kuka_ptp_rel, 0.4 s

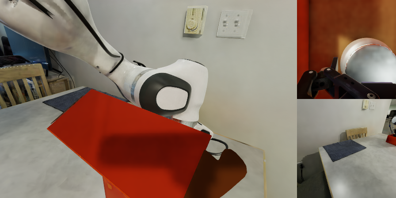R joints -15 54 -16 -79 7 118 -30, 582 -321 20, -26 0 -97, 3 100 0, 88. Camera 321 -436 416, 76 51 -41, 57 -82 3

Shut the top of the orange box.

PTP_REL {A1 -0.02, A2 -0.21, A3 0.04, A4 -0.02, A5 -0.09, A6 -0.15, A7 0.06}
